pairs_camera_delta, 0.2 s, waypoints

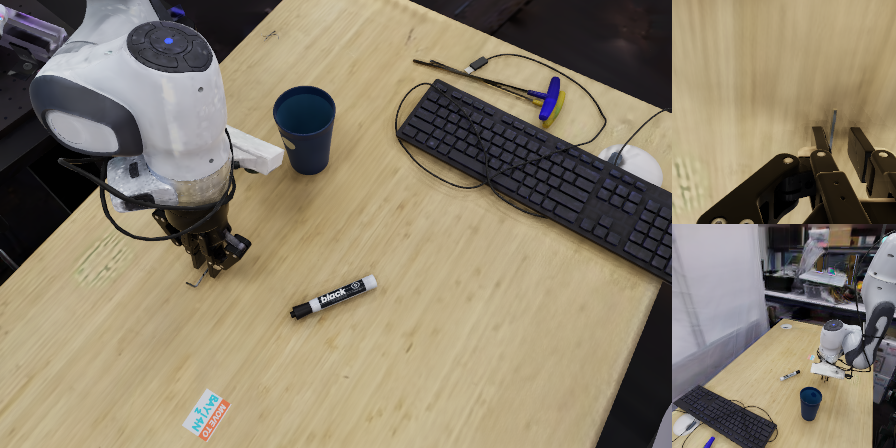R -176 54 736, -9 60 79, 88 42 -22, 21. Camera 696, -1 -45 -89

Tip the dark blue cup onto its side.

position x=+14 y=-36 z=-30 rotation rx=-4.0 ry=-2.5 rz=-0.5 grip=+41
